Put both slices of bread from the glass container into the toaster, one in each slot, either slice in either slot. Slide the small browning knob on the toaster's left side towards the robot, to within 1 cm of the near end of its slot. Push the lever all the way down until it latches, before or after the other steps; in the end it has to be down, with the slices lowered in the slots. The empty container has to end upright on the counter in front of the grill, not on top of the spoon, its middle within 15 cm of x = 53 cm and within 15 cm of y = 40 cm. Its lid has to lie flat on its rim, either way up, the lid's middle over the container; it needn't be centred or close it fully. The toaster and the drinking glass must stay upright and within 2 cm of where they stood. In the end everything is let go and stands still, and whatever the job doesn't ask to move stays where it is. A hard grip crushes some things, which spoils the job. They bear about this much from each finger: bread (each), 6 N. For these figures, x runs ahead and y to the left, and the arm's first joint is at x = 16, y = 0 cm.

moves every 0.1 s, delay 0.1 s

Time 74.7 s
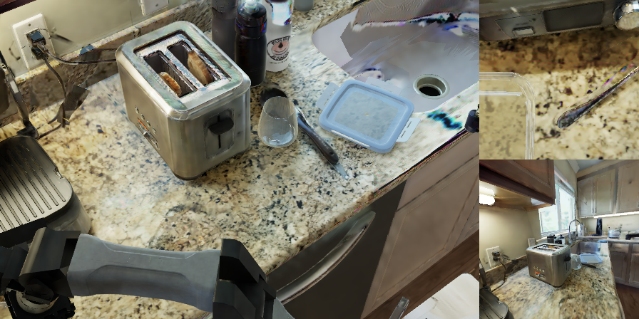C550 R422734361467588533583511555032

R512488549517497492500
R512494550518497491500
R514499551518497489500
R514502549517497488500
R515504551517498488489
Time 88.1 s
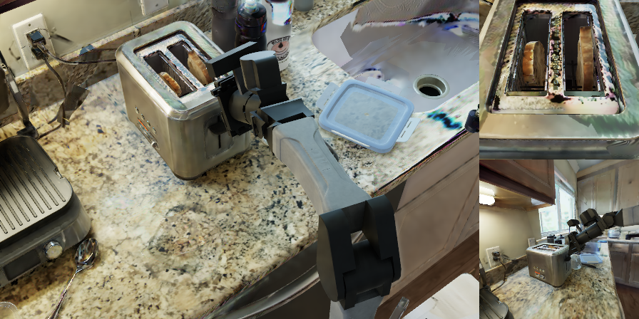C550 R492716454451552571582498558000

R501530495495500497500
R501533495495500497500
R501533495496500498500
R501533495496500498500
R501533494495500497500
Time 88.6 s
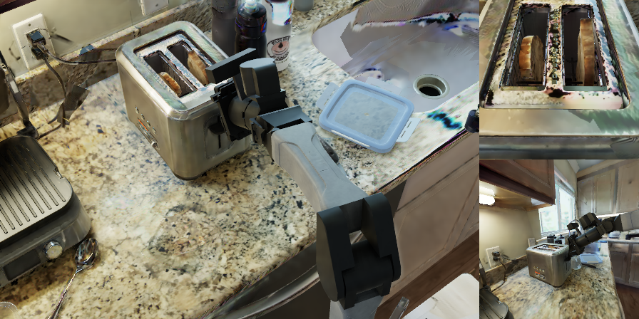C550 R491721455451551571582498558000

R501534493494500497500
R502535492494500497500
R502537492494500497500
R502538492494500497500
R501538493494500497500
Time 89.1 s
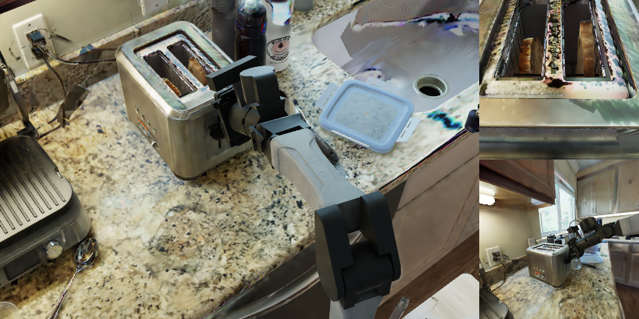C550 R491725455451550571582498558000

R501538493494500497500
R501538493493500497500
R501538492493500496500
R501537492493500496500
R501537492493500497500
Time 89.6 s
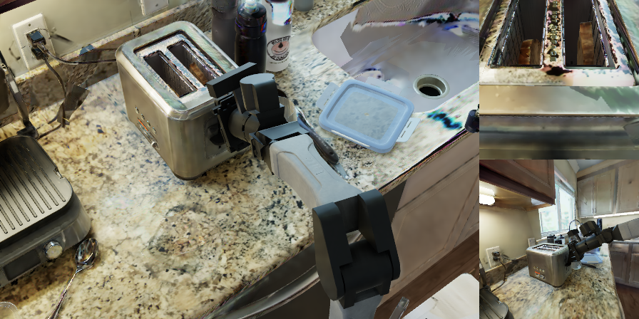C550 R491728456451550571582498558000

R501538492493500497500
R501538492493500496500
R502535491493500496500
R502532491493500496500
R502530491493500496500
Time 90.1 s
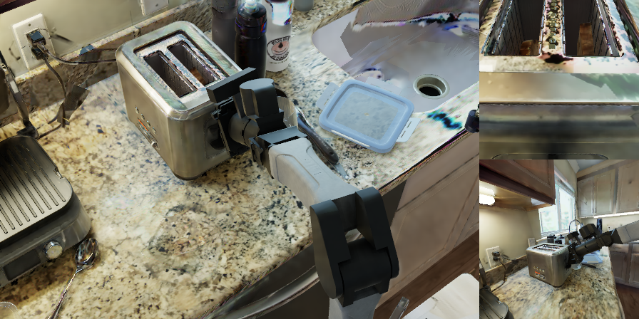C550 R491731456451550571582498557000

R502529491493500497500
R502529491493500497500
R502529491493500496500
R502526492494500497500
R501520492495500497500
R501513494496500498500
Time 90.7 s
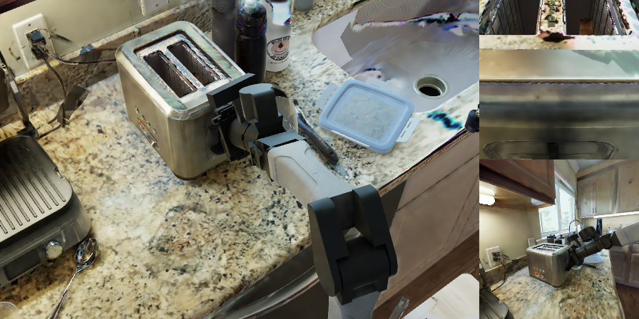C550 R491737455452553569582499558000

R501505497
R501503498
R501503498
R504489495499500499514
R506475491499500499507
R513463489499506504506
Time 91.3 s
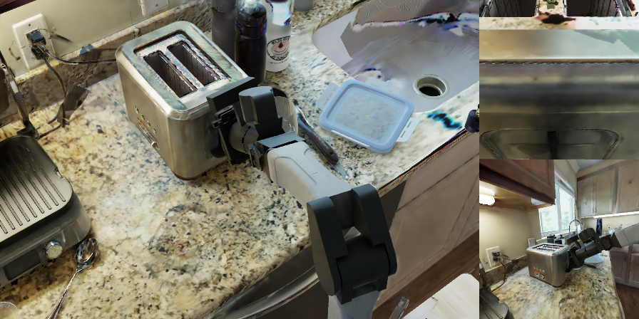C550 R492737453453557567582500557011

R517454490502512509500
R522440496506518515506
R529434496508522518500
R530442498507524519500
R528454500505524519500
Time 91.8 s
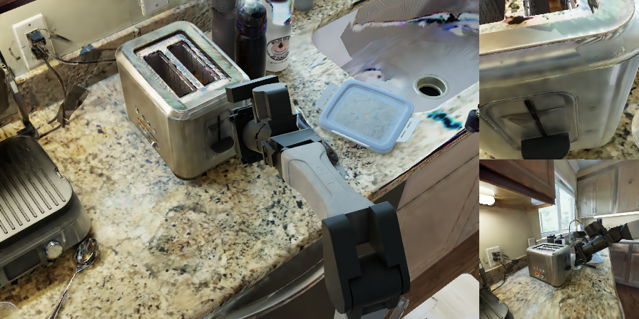C550 R501728448460556572590513541005

R523463503504524519500
R520467505504524519500
R520466505505524519505
R521465506506525519505
R522465507506525519500
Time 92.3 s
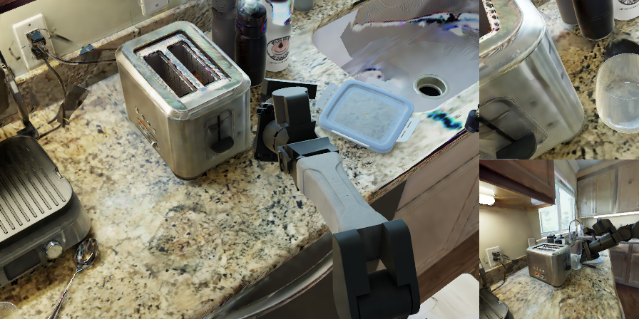C550 R508727448472554579594531512010

R522467508506525519500
R522468509507526519505
R522468508507526519505
R523468508507526519500
R523466508507526519500
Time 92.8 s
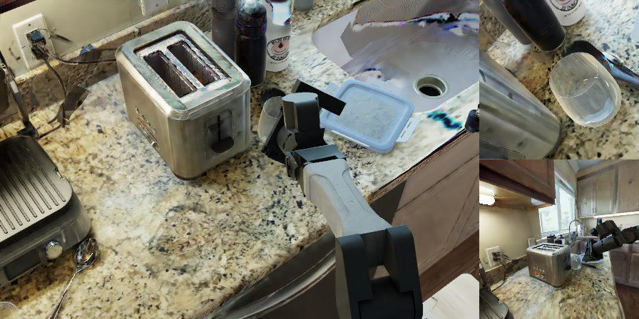C550 R515728450487554583586548483015

R523466509508526519505
R523468509508526519505
R523470508507525519500
R523471508507525519500
R522472508507526519507
